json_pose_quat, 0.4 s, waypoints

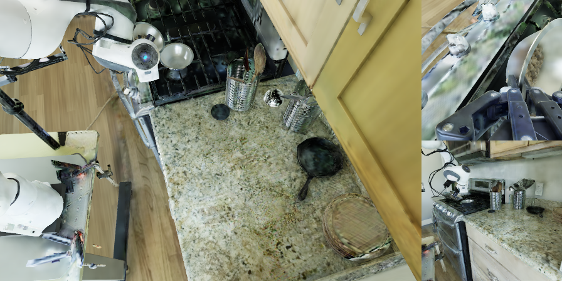R 366 516 154, -20 72 -66, 61 62 50, 7. Camera 561 -267 945, 4 44 -90, 100 -8 1
{"arm": {"position": [0.366, 0.516, 0.154], "rotation": [0.218, -0.262, -0.873, -0.350], "gripper": 0.007}}

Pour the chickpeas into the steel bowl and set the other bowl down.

{"arm": {"position": [0.367, 0.517, 0.153], "rotation": [0.220, -0.263, -0.872, -0.349], "gripper": 0.000}}
